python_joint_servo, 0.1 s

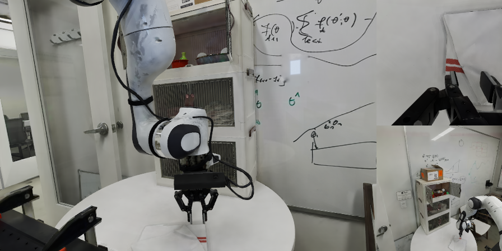R joints -16 61 1 -108 -4 168 -40, 534 -128 86, -1 0 -100, -48 88 0, 35. Camera 3 -420 477, 86 49 -16, 48 -87 -7
arm.servo_j([-0.274, 1.062, 0.022, -1.884, -0.070, 2.930, -0.693])
arm.gripper.move(0.035)

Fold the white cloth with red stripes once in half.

arm.servo_j([-0.293, 1.130, 0.030, -1.804, -0.079, 2.924, -0.720])
